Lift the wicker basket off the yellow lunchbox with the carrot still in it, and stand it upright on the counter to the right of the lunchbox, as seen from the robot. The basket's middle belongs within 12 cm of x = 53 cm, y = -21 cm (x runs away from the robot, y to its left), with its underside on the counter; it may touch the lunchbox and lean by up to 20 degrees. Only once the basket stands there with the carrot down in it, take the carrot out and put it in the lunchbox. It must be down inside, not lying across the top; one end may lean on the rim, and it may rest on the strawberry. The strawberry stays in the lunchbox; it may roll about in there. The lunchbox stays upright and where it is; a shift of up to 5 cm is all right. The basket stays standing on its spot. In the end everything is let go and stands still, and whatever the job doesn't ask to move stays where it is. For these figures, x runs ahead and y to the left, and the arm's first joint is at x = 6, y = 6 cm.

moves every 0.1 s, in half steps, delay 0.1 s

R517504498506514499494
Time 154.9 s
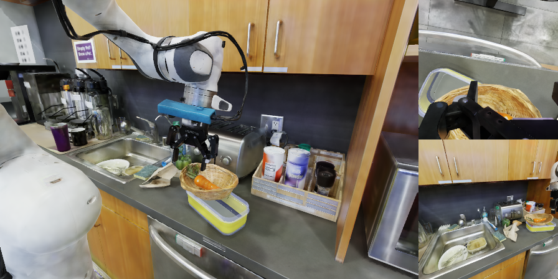C519 R486573378484598488409490541087e426468297

R534506495510528500494
R548510493516540499490
R554512491518548499494
R554512491520550500490
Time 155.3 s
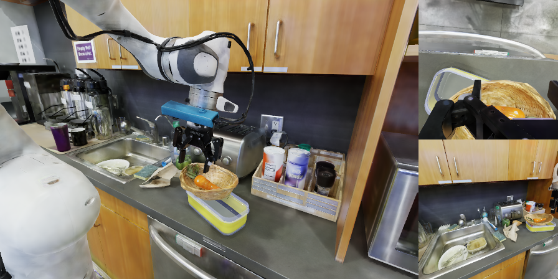C519 R490574378483598494414489551077e426468297

R554512491520550500494
R552510491520550500490
R552510491518550499494
R550510493518552499489
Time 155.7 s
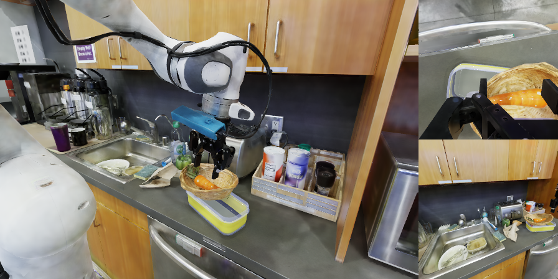C519 R499575376484598507429483568064e426468296

R552510494518552499494
R536506495516538499500
R532506494513534500494
R531506496513532500494
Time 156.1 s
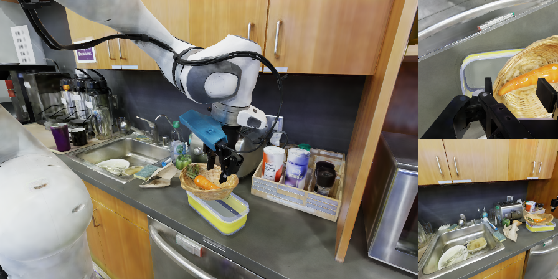C519 R506577375487597518445478581055e426468296

R531506496513532500500
R524506495510524500500
R519506494507520500494
R518504496507518500494
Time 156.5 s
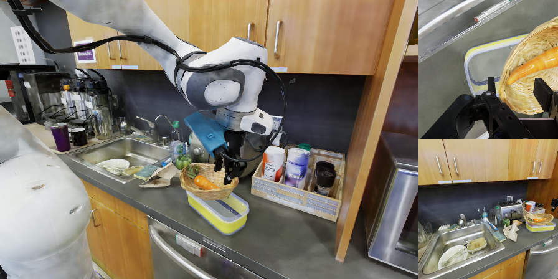C519 R510577375490596525456474586049e426468296

R520504497507520500500
R521504496507520500500
R521506496507520500500
R519506494507518500500
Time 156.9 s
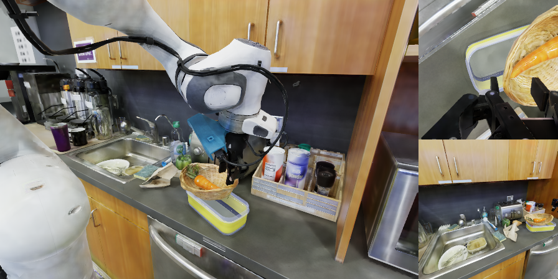C519 R513578374492596528463471588044e426468296

R512506497504514501500
R508504496503510500500
R506502499503506500500
R503502500
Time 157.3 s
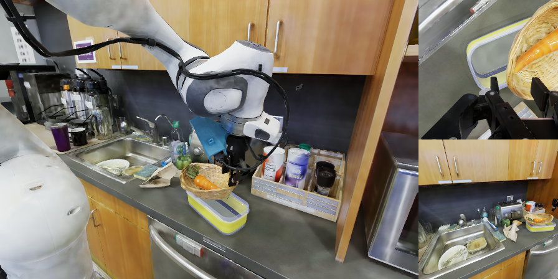C519 R515578374494595530467470589044e426468296

hold
hold
hold
hold
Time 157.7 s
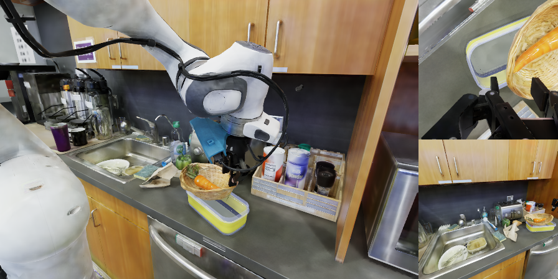C519 R515578374494595531468469590044e426468296

hold
hold
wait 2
R495522506500502500500
R491546516
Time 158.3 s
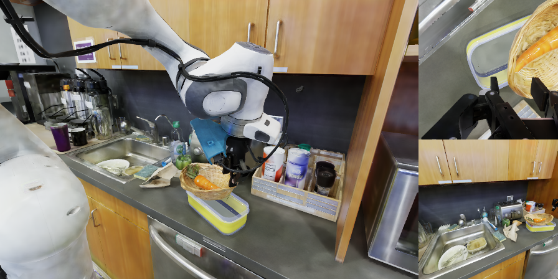C519 R515579374495595531469469590044e426468296

R489564522498504499500
R487574528
R488570529
R491562528
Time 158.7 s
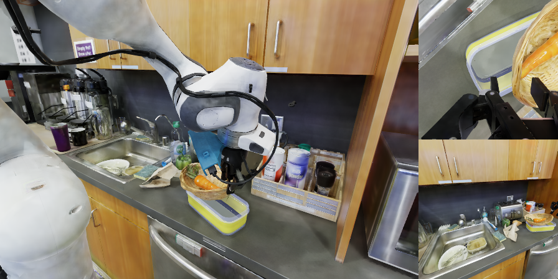C519 R514586376496595532472468591044e429467299

R496550525
R499542522
R501532518
R501526516
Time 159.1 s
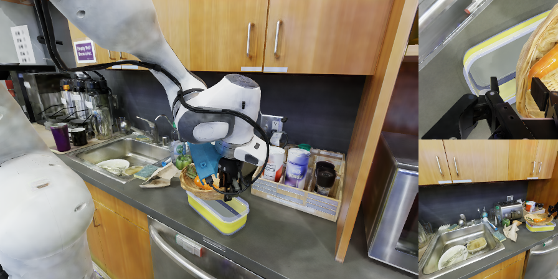C519 R513594378496595531473469591044e434467303

R500516513501494498460
R500508510501494498460
R500504507501494498460
R500502507500494500470
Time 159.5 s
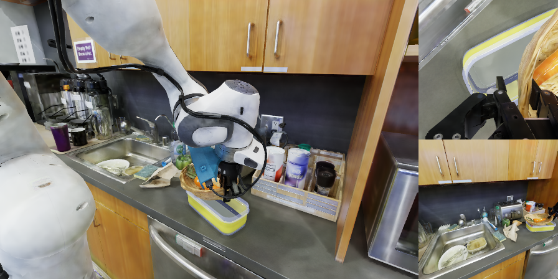C519 R513596379497595531473469591025e436466305

R500502507500494500480
R498502509500494500488
R500502507500494500488
R498502506500496500489
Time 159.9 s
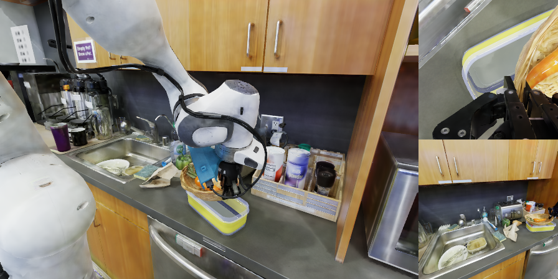C519 R513596379497595531472469591011e436466305

R499502504
hold
hold
hold
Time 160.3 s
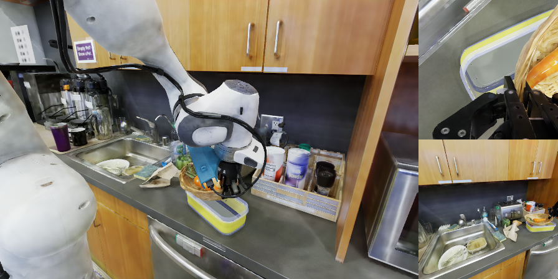C519 R513596380496595531470469590011e436466305

R503486500
R501468498
R501442498
R500416497
R499424494
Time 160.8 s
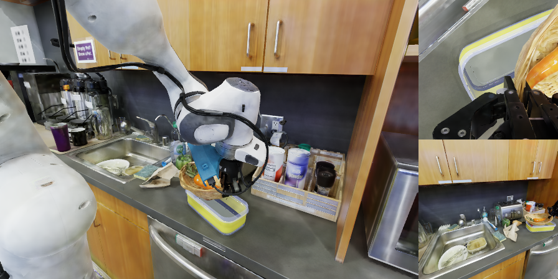C519 R513594381496595531469469590011e436466305

R497438490
R495460486
R494476485
R494482485
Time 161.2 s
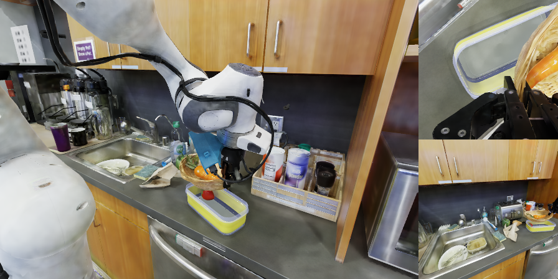C519 R514587381496595532469468590011e433467302

R494484485
R494484488
R496486492
R496492495
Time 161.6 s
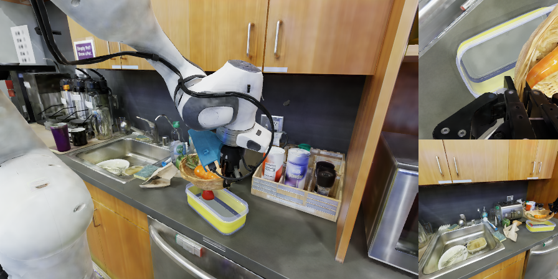C519 R513586380496595531470469590011e431467301

R495498496
R497504498
R496506499
R500506500
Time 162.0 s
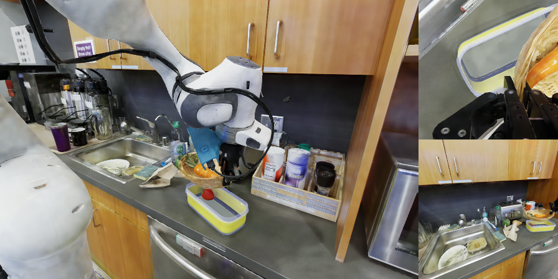C519 R513585380496595531471469591011e429467300

R502504501
hold
R503502502
R503502502
R503502502
R503502502
R503502502
R503502502
R503502502
hold
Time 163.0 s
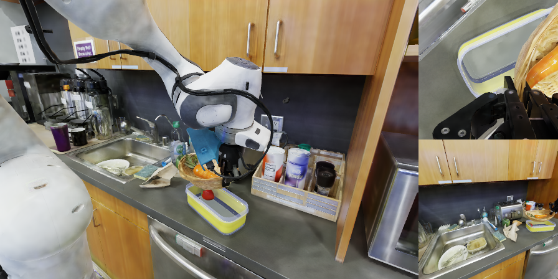C519 R513585379496595531471469591011e429467300

hold
hold
hold
hold
hold
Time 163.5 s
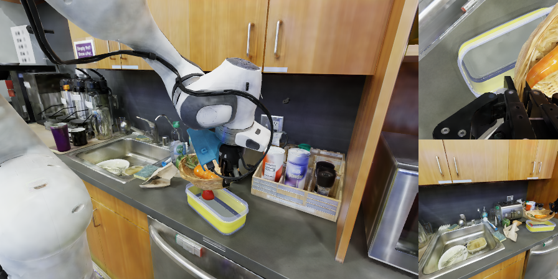C519 R513585379496595531471469591011e430467300

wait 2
R525498486502506501490
R551498469502512501490
R562498461502516501490
R577498451503518502490
R585498447502520504490
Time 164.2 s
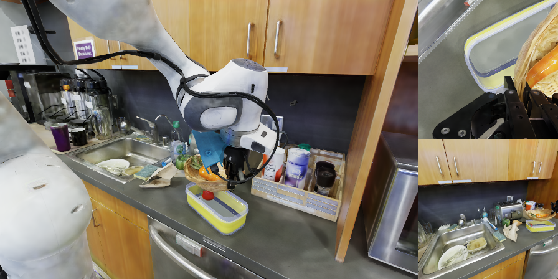C519 R517585376498595532476469592011e431467300

R591498443502520504490
R574498455502516504490
R574498455502516504490
R577498455502518504490
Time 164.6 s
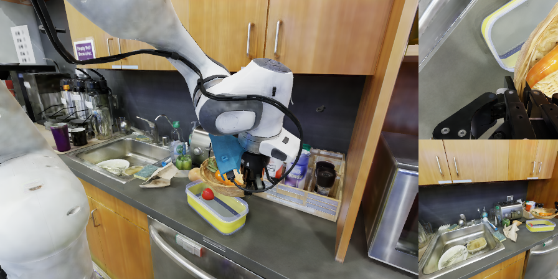C519 R528585369501594533485468593011e435467303

R584498448502520504490
R570498457502514504490
R572498454501514506490
R575498454502516507490
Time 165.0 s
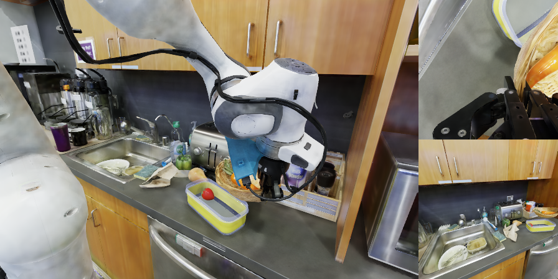C519 R538585362504594533493467594011e439466306

R580498450502518507490
R585502444504520508490
R586508442504520508490
R576510449502516507490
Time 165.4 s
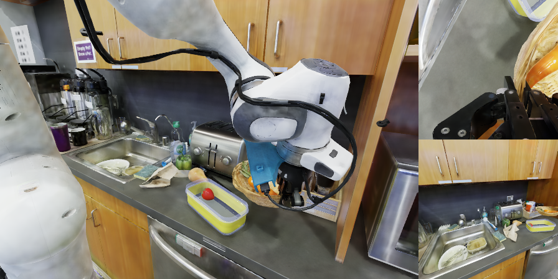C519 R549586356507594534503466594011e444467309

R569530455502516507490
R564548461502516507490
R549542472502512507490
R541556476501508506490
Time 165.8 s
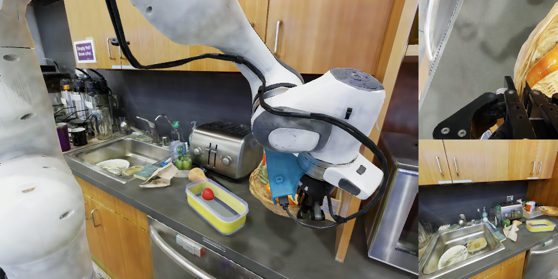C519 R558590349508594534512465593011e452468315

R533564482
R525570486
R521574488
R518568489
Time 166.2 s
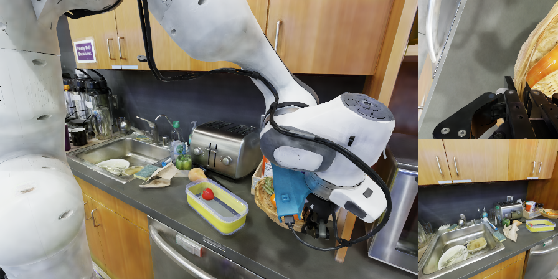C519 R561599348507594534515465592011e459471321

R518560493
R516548495
R517540498
R515528496
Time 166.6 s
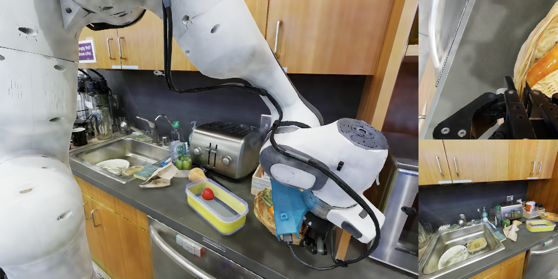C519 R561609347506594534515466593011e465474327

R515520496
R515510496504500498533
R514506495501500498533
R512504494501500498532
